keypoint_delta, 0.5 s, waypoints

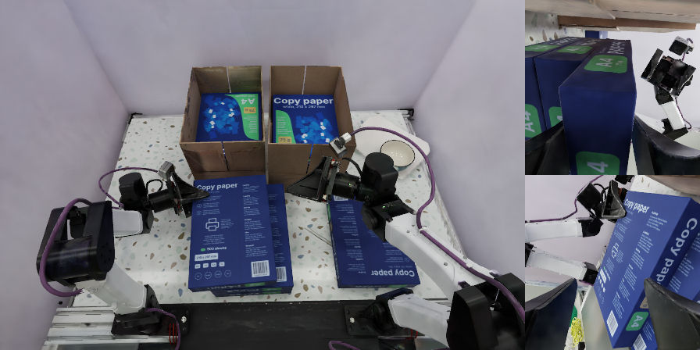R 66 610 348, -93 12 36, 26 89 38, 72. L -178 731 385, 90 14 41, 12 -99 6, 53. Camera 851, -1 84 54, 100 2 0

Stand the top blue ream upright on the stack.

R468512547508453410460467458 L497467503494534500502454512
